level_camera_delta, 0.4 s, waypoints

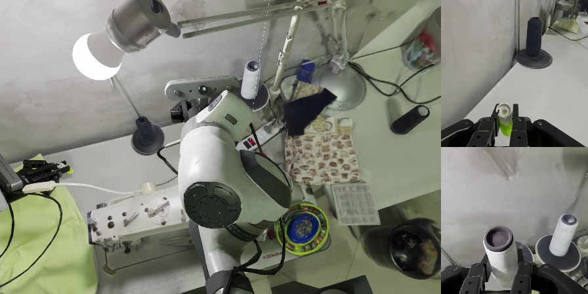R -38 535 339, -7 58 81, 100 0 9, 34. L -485 809 264, 60 53 59, 70 0 -71, 18. Camera 831, 0 93 38, 100 0 0

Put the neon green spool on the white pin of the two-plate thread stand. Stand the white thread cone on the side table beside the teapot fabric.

R525478413501501500466 L473441493500500500482
